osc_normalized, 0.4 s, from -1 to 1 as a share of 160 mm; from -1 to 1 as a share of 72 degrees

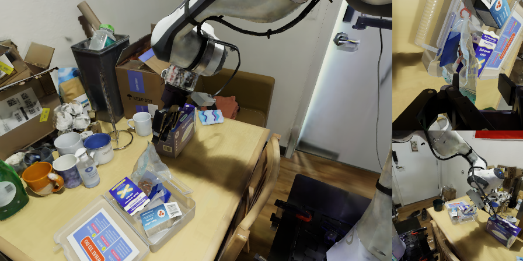R 586 -28 210, 13 51 -85, -16 86 49, 54. Camera 214 420 673, 39 -70 -60, -88 -48 0

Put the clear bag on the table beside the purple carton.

[0.037, 0.081, -0.153, 0.000, 0.000, 0.000, -0.21]
